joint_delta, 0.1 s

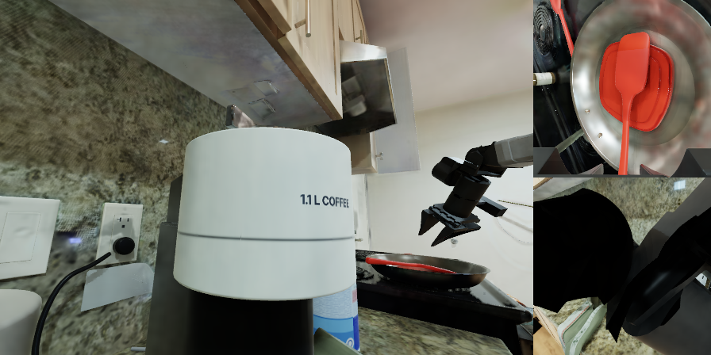R joints -39 127 126 -48 4 83, 470 -342 198, 46 -46 -76, -67 39 -64, 40. Camera 398 438 243, 65 -73 19, -75 -66 2

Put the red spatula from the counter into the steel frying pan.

R500499498502500495499
